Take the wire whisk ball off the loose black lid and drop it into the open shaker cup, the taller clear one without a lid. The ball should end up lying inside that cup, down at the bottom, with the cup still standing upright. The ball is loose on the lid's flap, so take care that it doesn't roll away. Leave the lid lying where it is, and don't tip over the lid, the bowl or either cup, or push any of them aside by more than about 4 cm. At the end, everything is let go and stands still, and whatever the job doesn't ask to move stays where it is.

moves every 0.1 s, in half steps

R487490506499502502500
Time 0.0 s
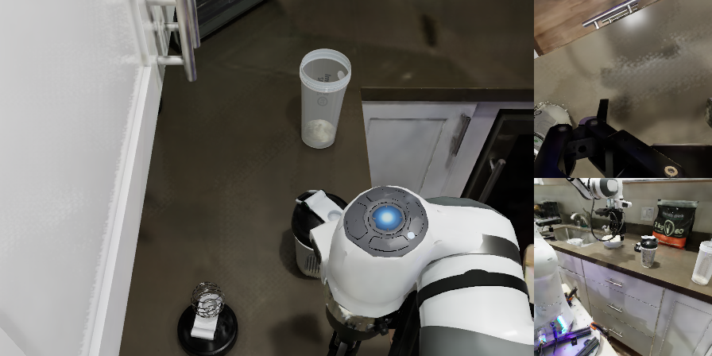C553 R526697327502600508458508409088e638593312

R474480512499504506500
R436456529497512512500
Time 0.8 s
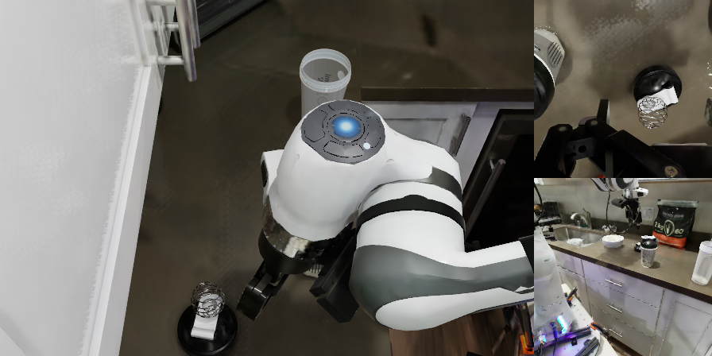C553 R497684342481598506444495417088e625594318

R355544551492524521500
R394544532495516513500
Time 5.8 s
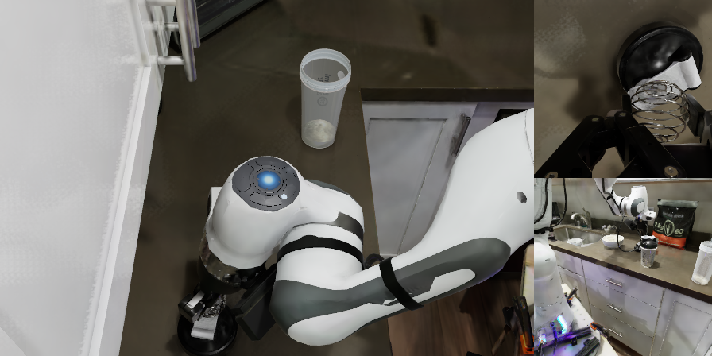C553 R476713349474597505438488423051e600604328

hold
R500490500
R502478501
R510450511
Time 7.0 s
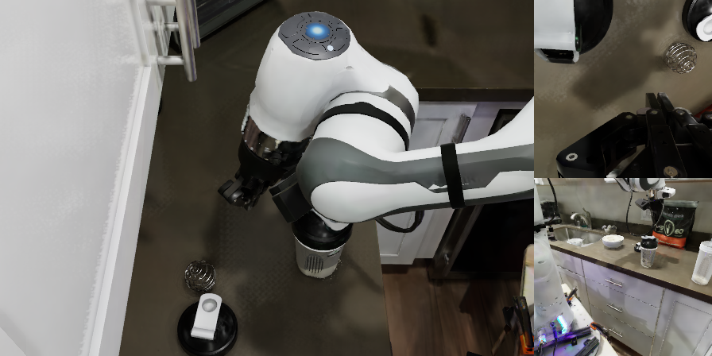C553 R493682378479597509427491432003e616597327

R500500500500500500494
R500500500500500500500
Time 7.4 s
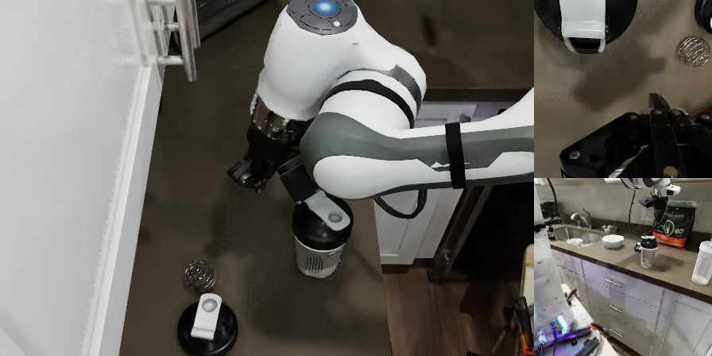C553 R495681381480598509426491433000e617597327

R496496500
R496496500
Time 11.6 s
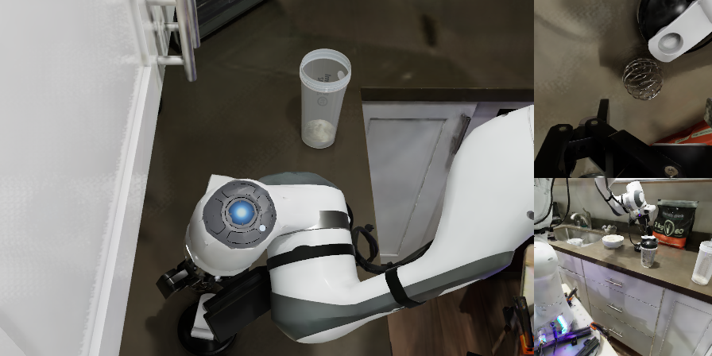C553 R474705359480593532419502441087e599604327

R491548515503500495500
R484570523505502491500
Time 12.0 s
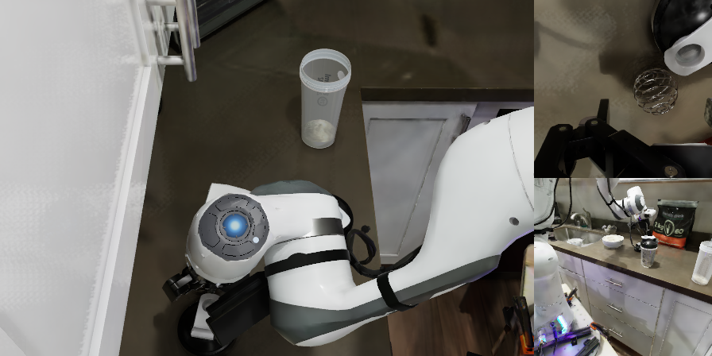C553 R475713362484593534419507442087e595607328

R463576527
R460564525
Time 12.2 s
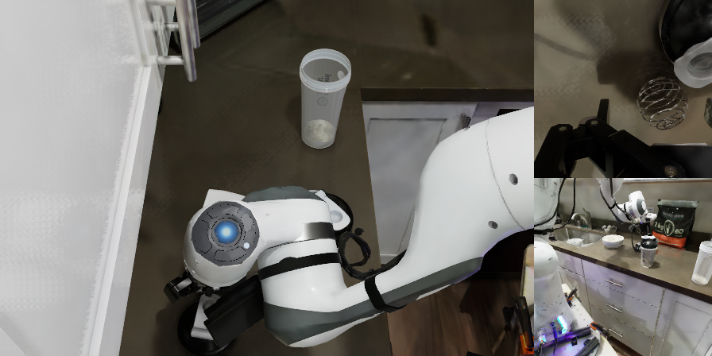C553 R475718364486593534419509443087e592609329

R462546517
R465532512
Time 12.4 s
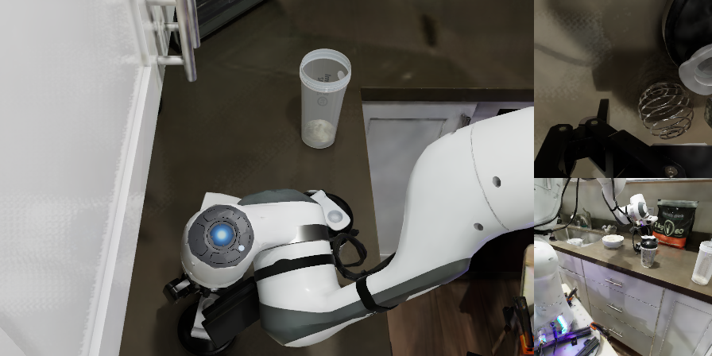C553 R474722365487593534419509443087e590611330

R468518507
R469510505
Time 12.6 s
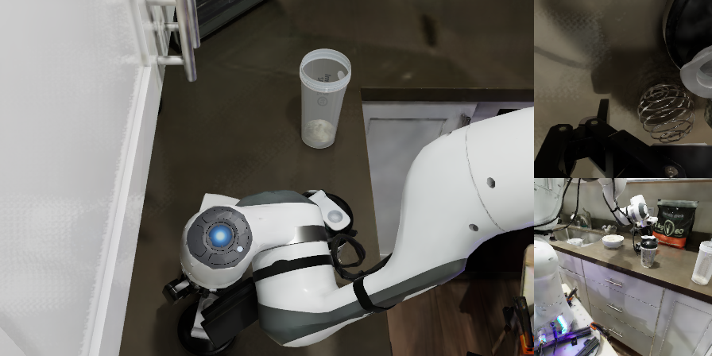C553 R474722365487593534419509443087e590611330

R470508503
R472510504
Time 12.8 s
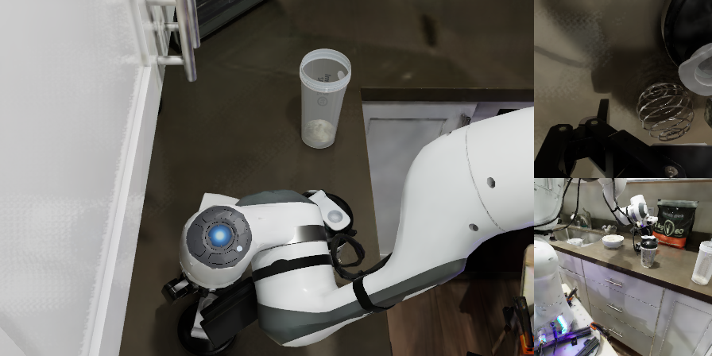C553 R473722365487593534419509443087e590611330

R475510503
R475512503
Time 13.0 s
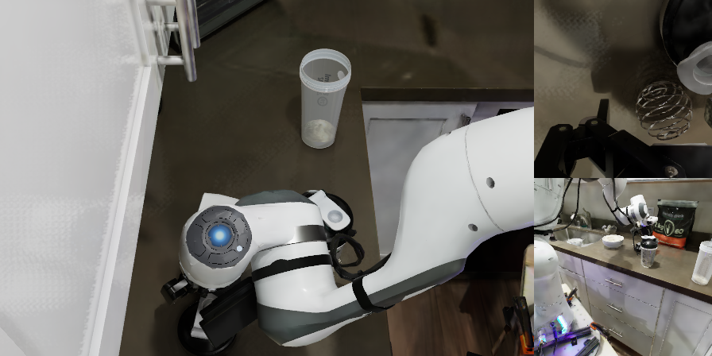C553 R473722365486593534419509443087e589611330

R476512504
R482510503
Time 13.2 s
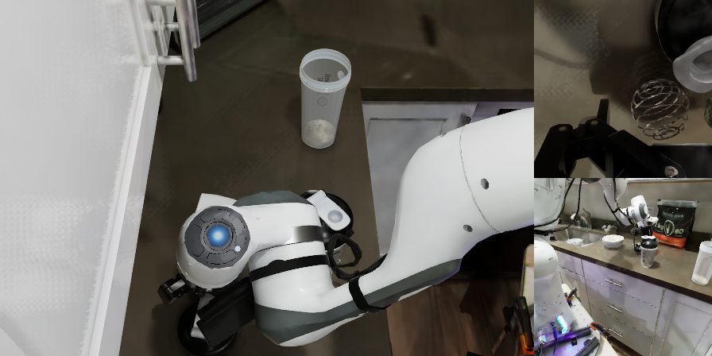C553 R471723366485593534419508442087e588612330

R489506503
R496500500
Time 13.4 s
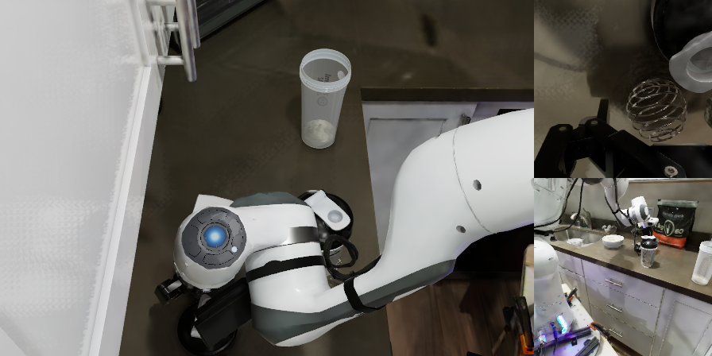C553 R470724366485593534419507442087e587613331

R500496500
R503494499
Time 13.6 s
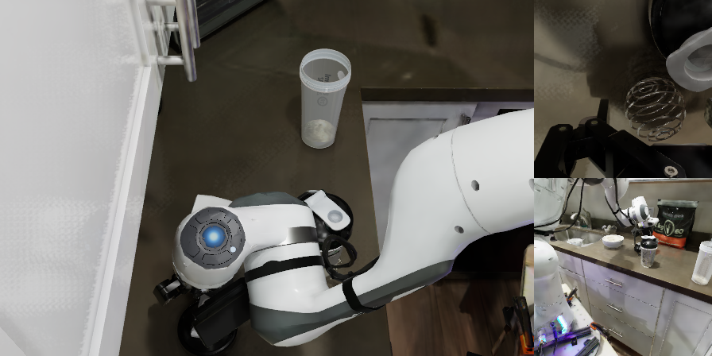C553 R469724366484593534419507442087e587613331

R505496499
R505496499
R505496499
R505496499
R507496500
R507496500
R507496500
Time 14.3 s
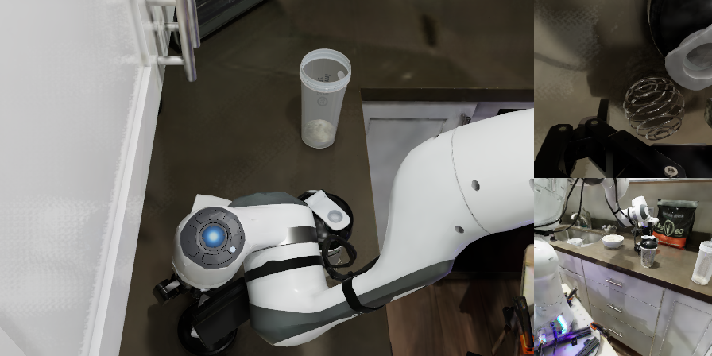C553 R469724366484593534419507442087e587613331

R512498500501500498488
R517498503501500498488
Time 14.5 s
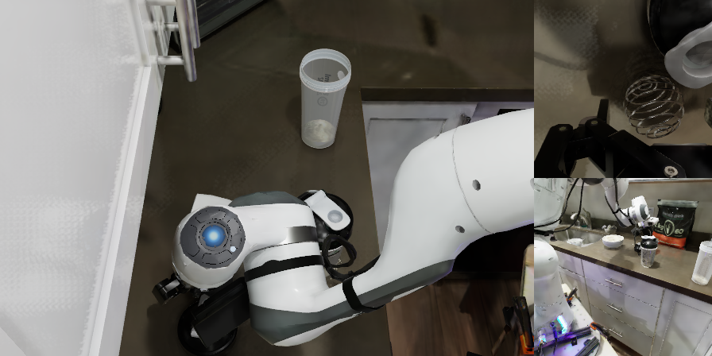C553 R469723366484593534419507442082e587613331

R518500501501500498460
R518502501501500498460
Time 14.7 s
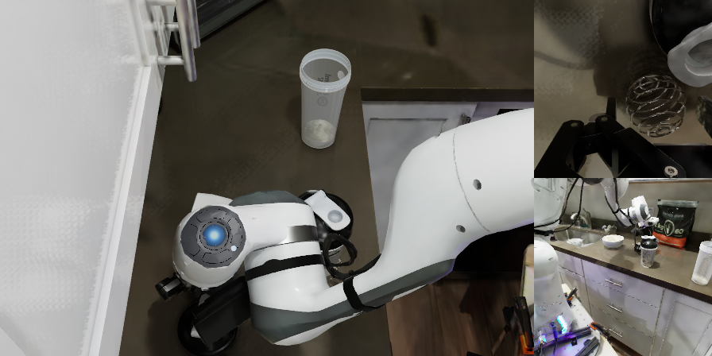C553 R470723366484593534419507442068e587613331

R517502499501500498460
R515502498500500500460
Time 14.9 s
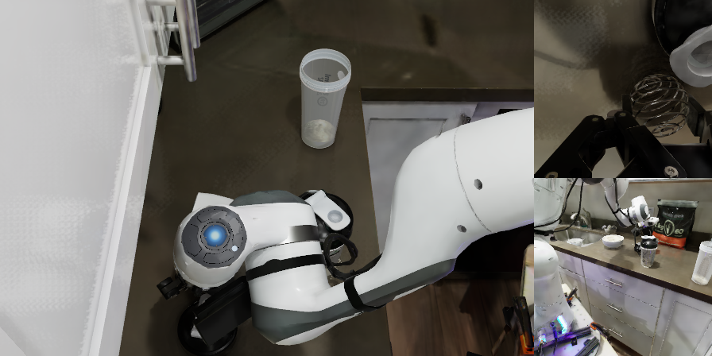C553 R470723366484593534419508442051e588613331

R514502497500500500460
R511502497500500500460
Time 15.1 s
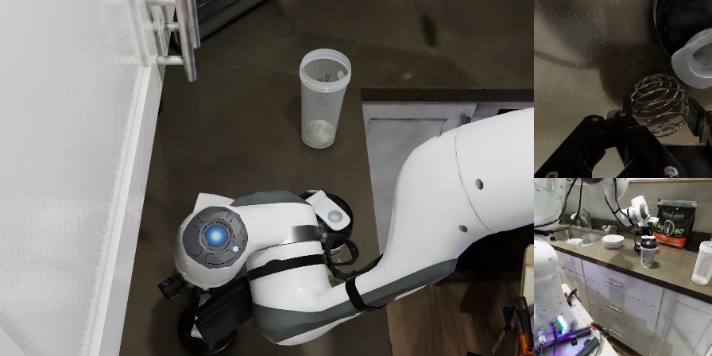C553 R470723366484593534419508442051e588613331

R509502496500500500460
R505502499
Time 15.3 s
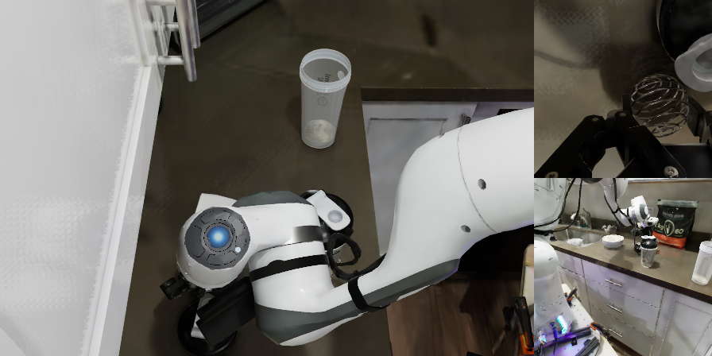C553 R471723366485593535419508442051e588612330

hold
hold
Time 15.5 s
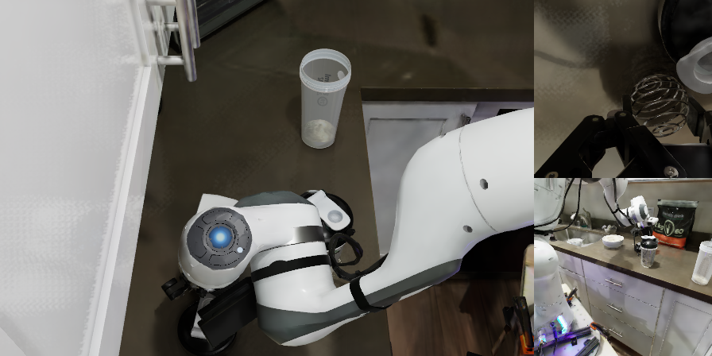C553 R472723366484593535419508442051e589612330

hold
hold
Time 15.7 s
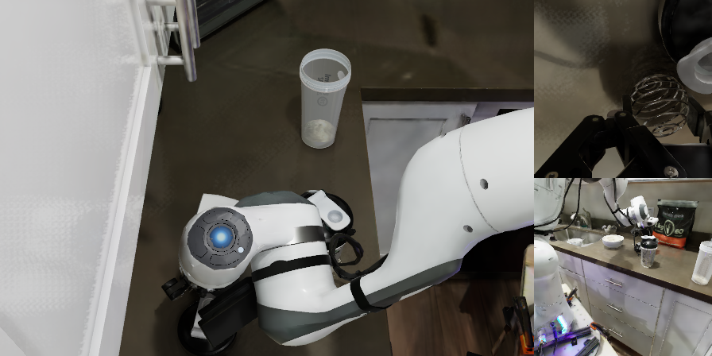C553 R472723366484593535419508442051e589612330

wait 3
R500490500
R501478498
R509446505
R518414513
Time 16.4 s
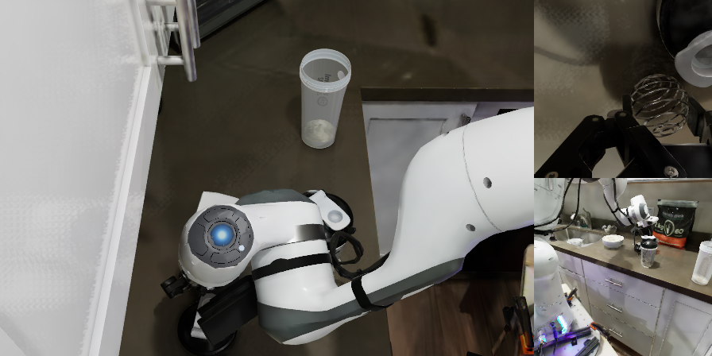C553 R471720367483592535419507442051e590611330

R540380538
R562360560
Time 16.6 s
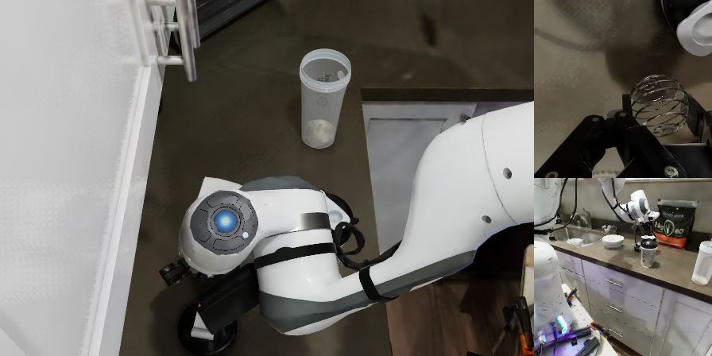C553 R472712370482591537418507443051e593608330

R581356586494498494490
R592362599492496493490
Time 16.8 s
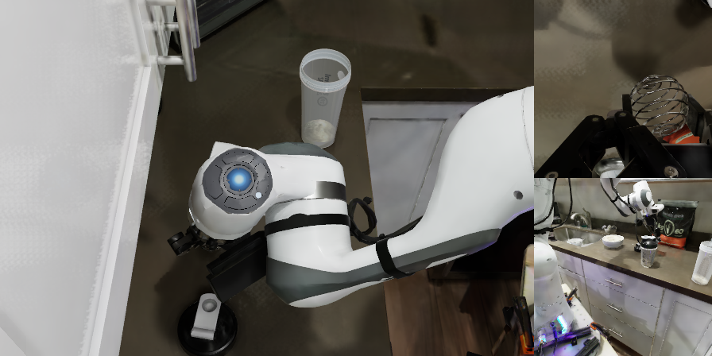C553 R477701377482591537418507444051e600604330

R599380611490498494490
R600394614485502493490
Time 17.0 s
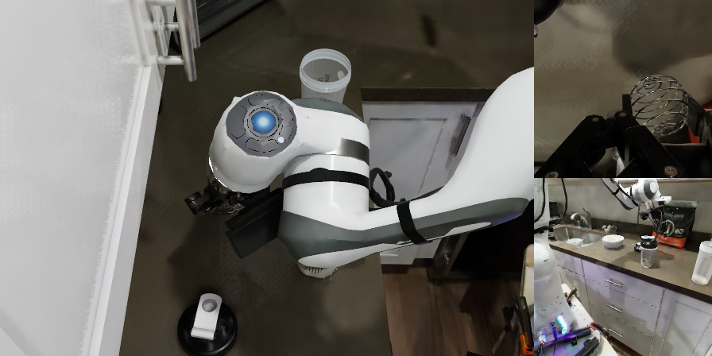C553 R484691387483591537417507445051e606601330

R598410617478508494490
R594420619470514496490
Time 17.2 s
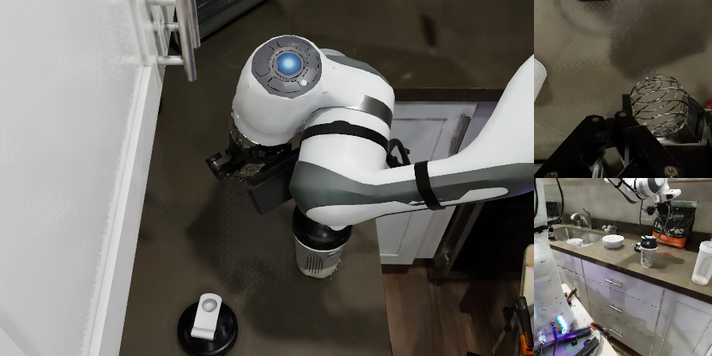C553 R492684398485593534415506448051e610599331

R589430623467516497490
R581434630466516498490
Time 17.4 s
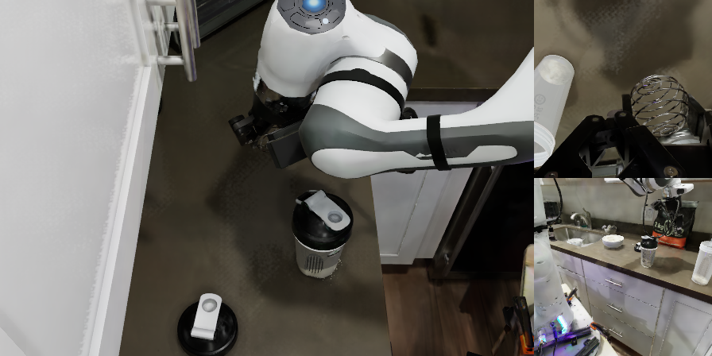C553 R501679408488595529412503453051e613598332

R576444634465516500490
R570454635464516502490
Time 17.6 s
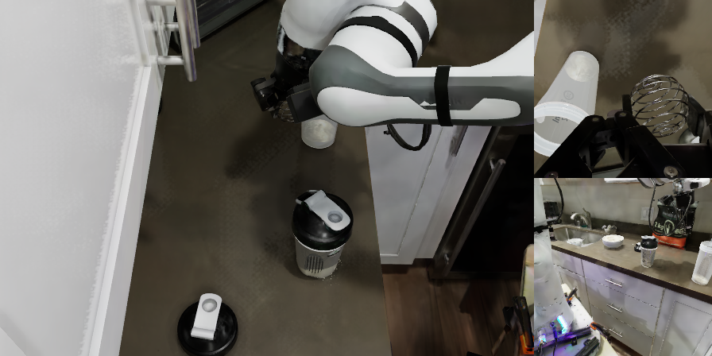C553 R509674419489597523409500459051e614599335

R561472635464514502490
R554486635466514503490
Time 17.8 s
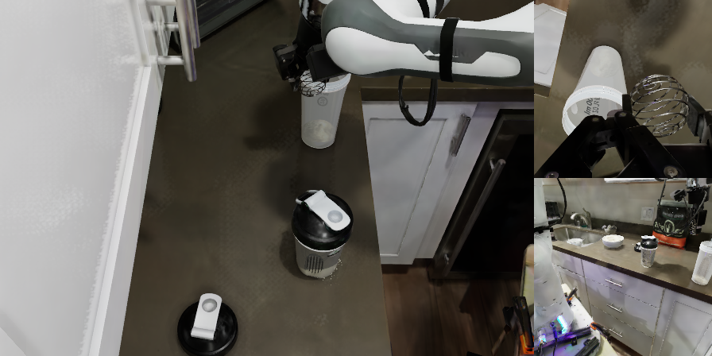C553 R518672430491598517406497466051e614600338

R537500618468510502490
R522506599472506504490
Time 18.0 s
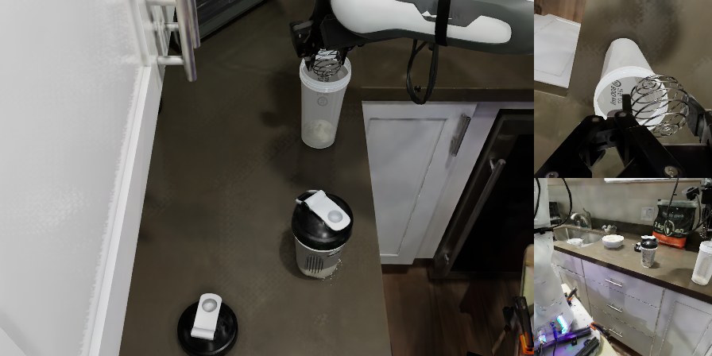C553 R524672440492599512404496472051e612602343

R502508567476500504490
R489504542481496505490
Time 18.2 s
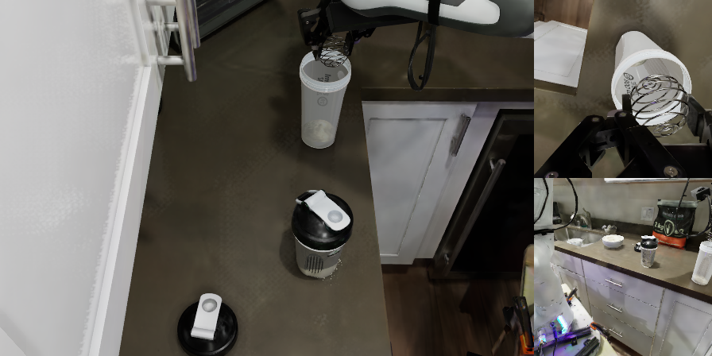C553 R527673446492599509403495475051e610604348

R478498517485492505490
R473494502487490506490
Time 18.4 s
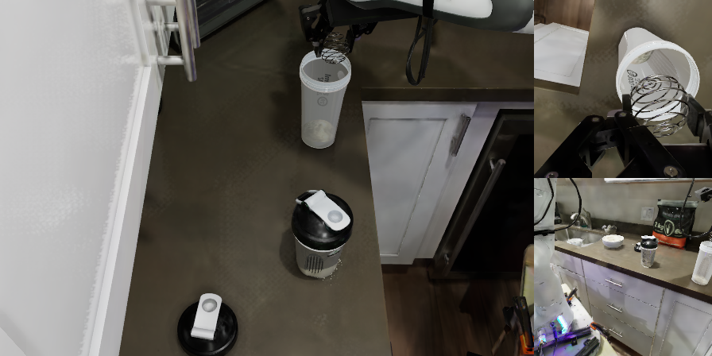C553 R527674448493599508403495476051e609606350

R473492495489490507490
R474492493490490505490
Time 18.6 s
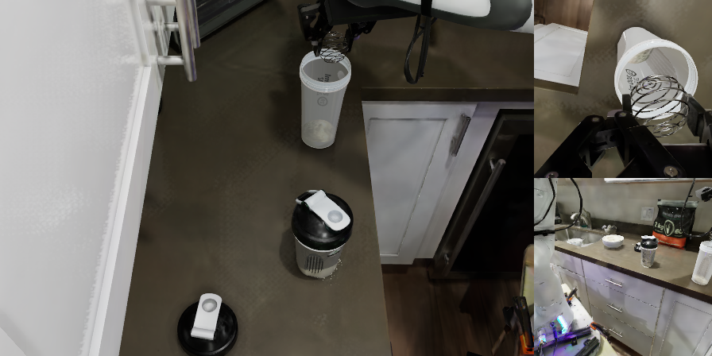C553 R527673448493599508403495476051e609606350

R476494493490490505490
R476496493490490505490
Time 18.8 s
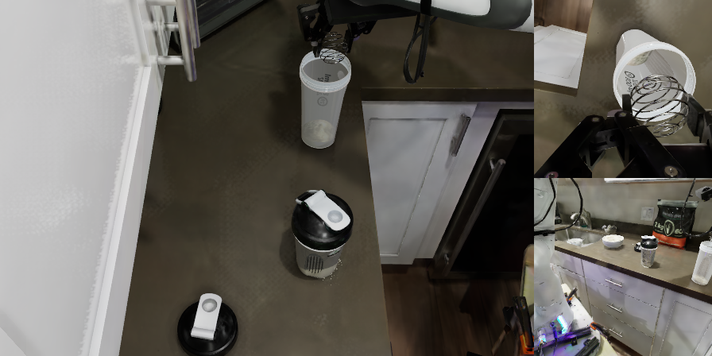C553 R526673447492600506403494475051e608606350

R478494498492490505490
R484492504497494505490
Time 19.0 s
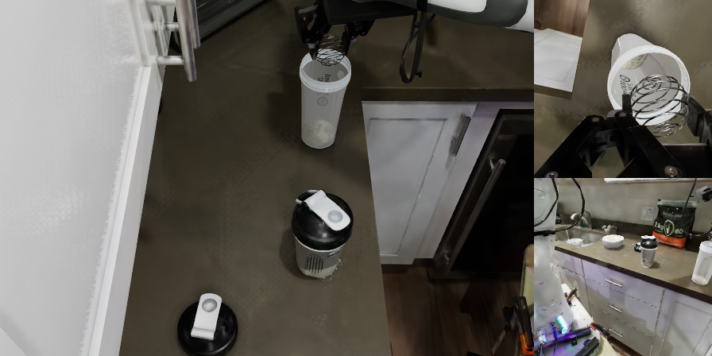C553 R525674447491600503404492473051e608607351

R487490506
R493490503
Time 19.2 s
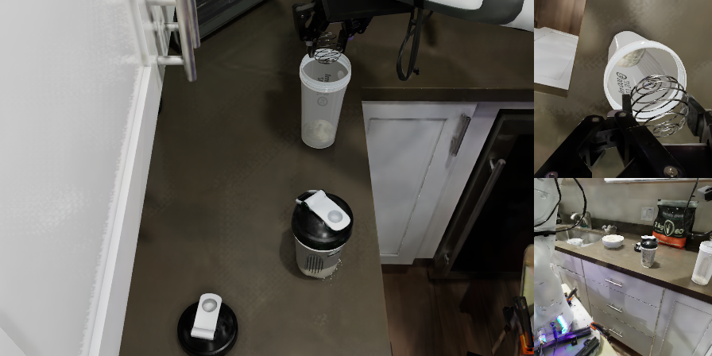C553 R524673447490599503404491472051e607608352

R497492498
R500496496
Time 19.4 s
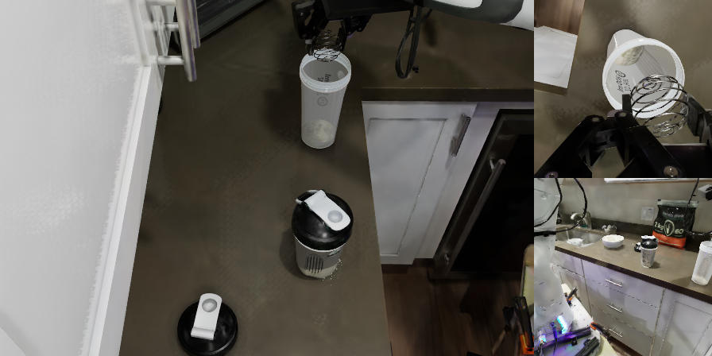C553 R524673448490599503404491472051e607608352

R500500496
R502500497
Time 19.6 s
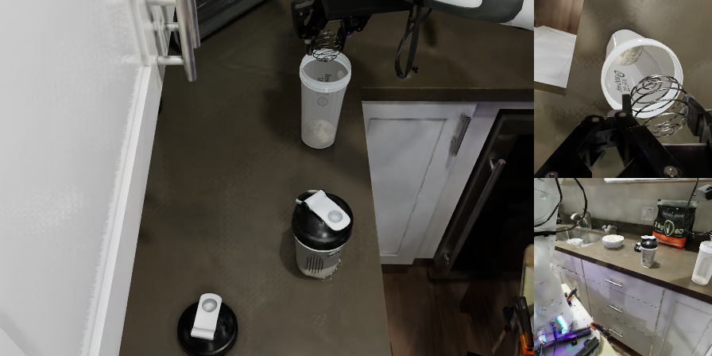C553 R523673448490599503404491472051e607608352

R504500498
R504500498
R504500498
R502500497
R502500497
R502500497
R502500497
R504514493
R505528491
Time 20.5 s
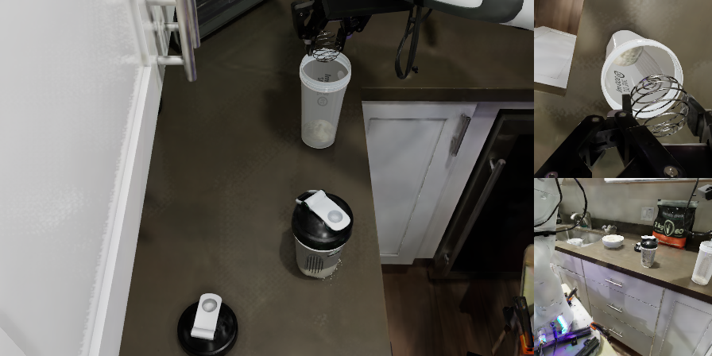C553 R523673447490599503404491472051e607608352

R505536491
R503538495
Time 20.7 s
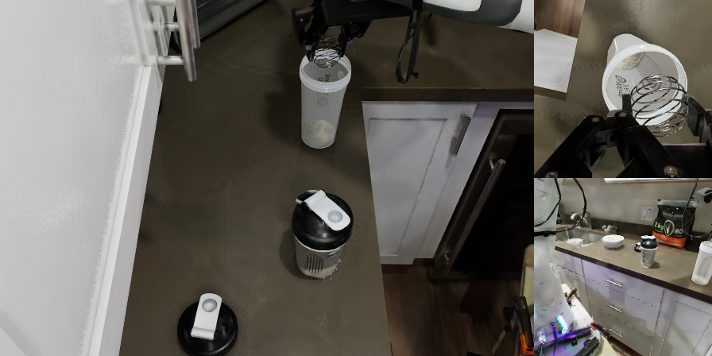C553 R524676447491600502404491472051e607608352

R501526498
R501512498
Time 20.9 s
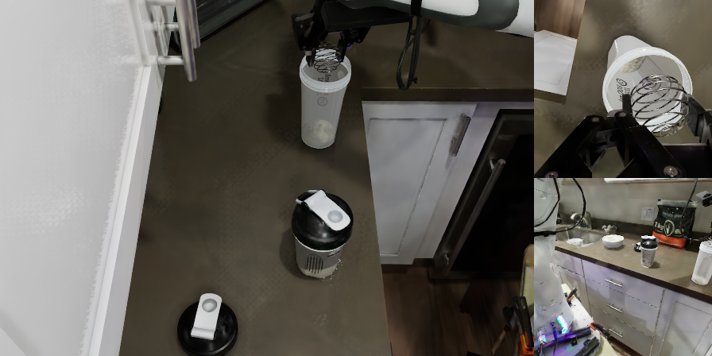C553 R524678446491600502404492472051e607608352

R500502500503500502521
R500498500503500502521
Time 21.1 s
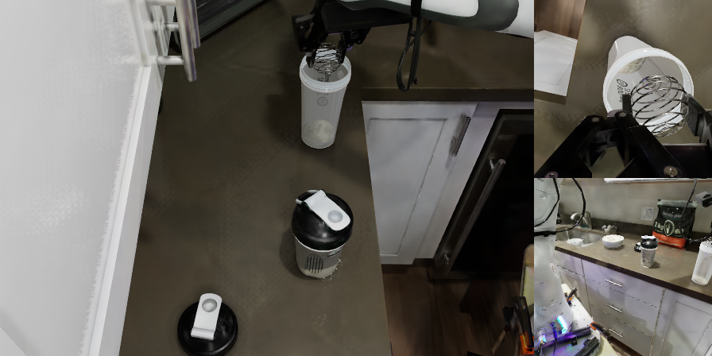C553 R524678446491600502404492472052e607608352

R500498500503500502521
R500500500503500502517
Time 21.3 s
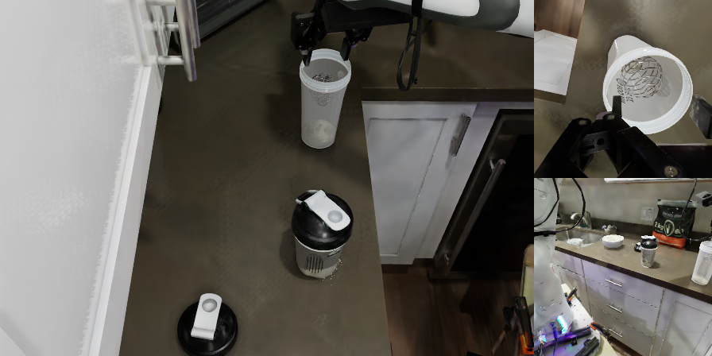C553 R524678447490600502404491472069e607608352

R500502500502500501505
hold
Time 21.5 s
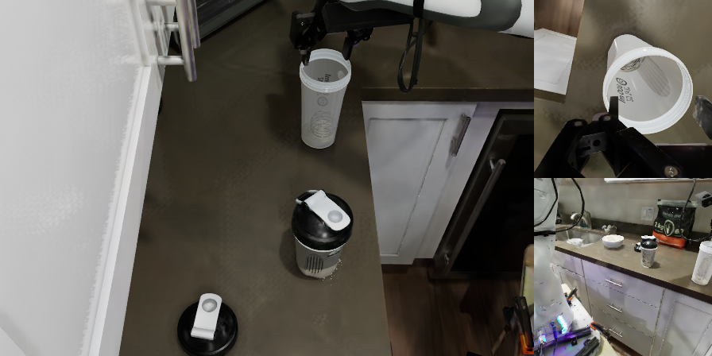C553 R524678446490599503404491472071e608607352

hold
hold
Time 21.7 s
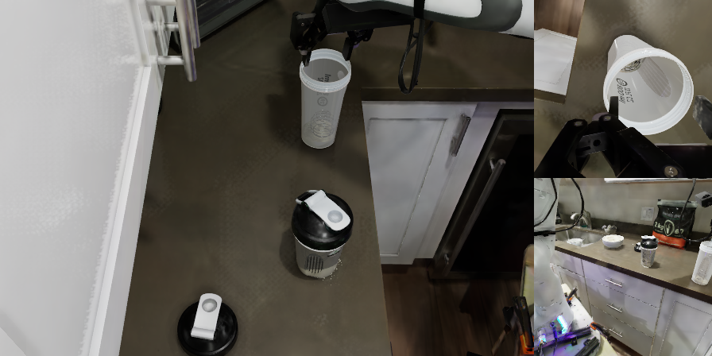C553 R524678446490599503404491472071e608607352

hold
hold
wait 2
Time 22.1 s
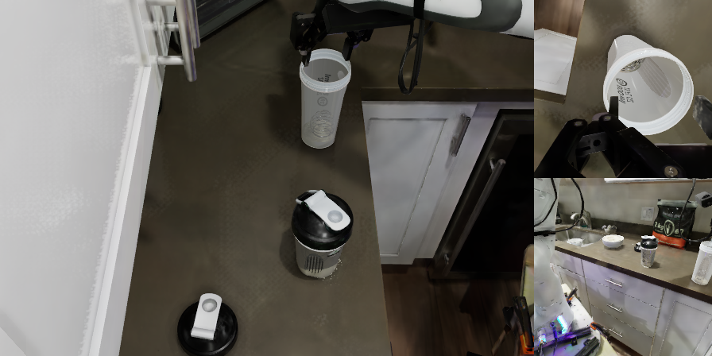C553 R524678446490599503404491472071e608607351

R499486502500500500517
R500474500500500500517
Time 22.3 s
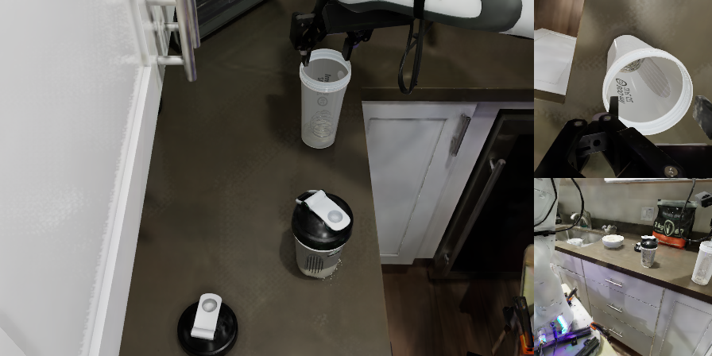C553 R524678446490599503404491472077e608607351

R504440500500500500516
R510412499500500500505
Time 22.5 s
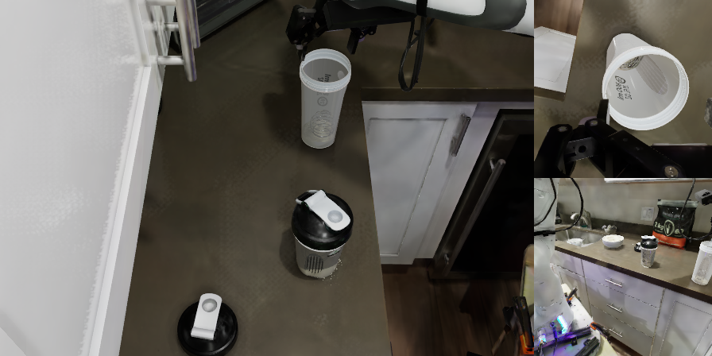C553 R524675446489599504404490472088e608606351

R519394500
R526388499
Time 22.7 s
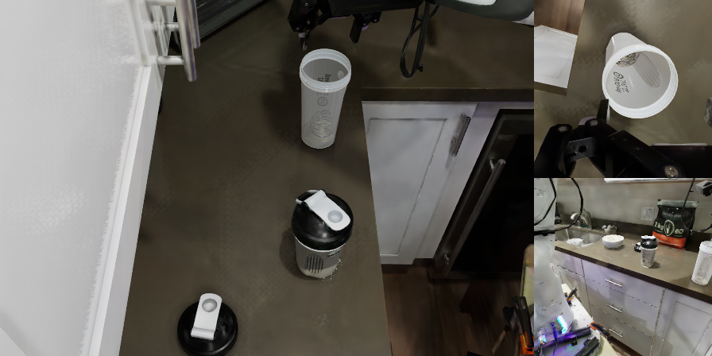C553 R525667445488599504405490472088e610606350

R527412505
R524438507
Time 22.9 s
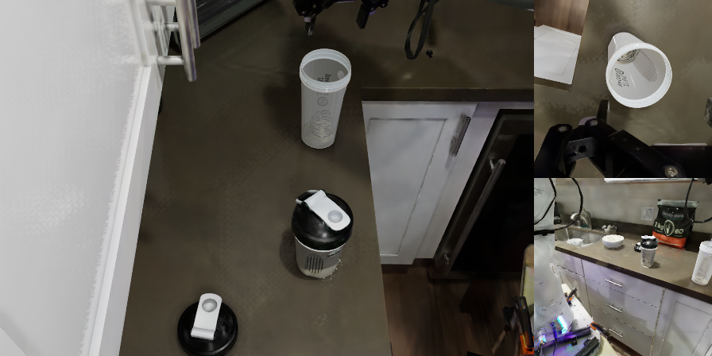C553 R526660445488599504405489472088e611605349

R517470510
R510488511
